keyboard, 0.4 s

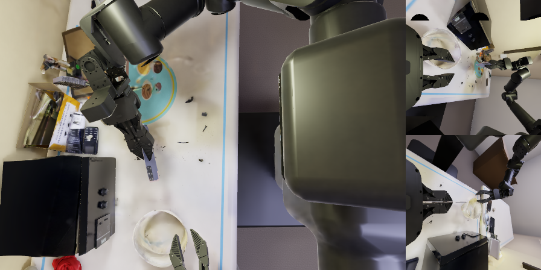R -144 618 58, 31 66 -68, -95 19 -25, 2. L -47 670 -159, -30 47 83, 94 0 34, 37. Camera 788, 0 98 17, 100 0 0

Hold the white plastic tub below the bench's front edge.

R> x2 L> d2 f11 w1
